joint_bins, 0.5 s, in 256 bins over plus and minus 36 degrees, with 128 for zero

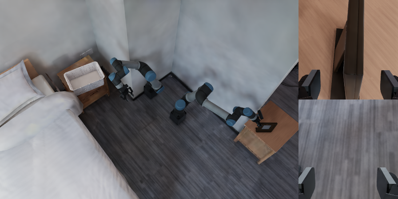R joints -185 -70 28 -32 -50 -101, 505 -1 774, -15 67 -73, 99 6 -15, 57. L joints -83 -65 60 -121 -67 321, -323 1000 624, -46 50 -74, 63 76 13, 55. Camera 1203 1055 2947, -33 -37 -87, -75 66 0

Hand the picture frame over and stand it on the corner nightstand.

128 128 128 128 128 128 173 124 119 130 136 130 124 165
